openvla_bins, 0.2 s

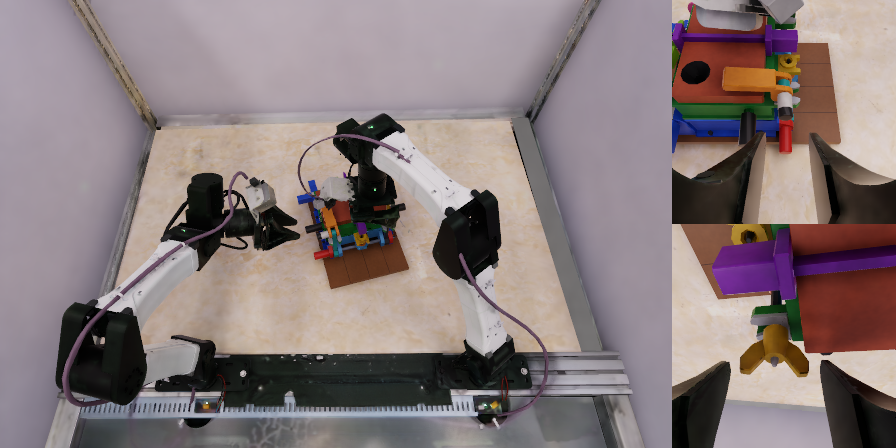R 114 -28 932, 4 54 84, -10 -84 54, 67. L -91 8 880, 95 -9 30, 24 81 -53, 32. Camera 945, -3 -49 -87

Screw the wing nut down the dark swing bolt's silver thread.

128 128 129 128 128 128 199 128 128 128 128 128 128 97
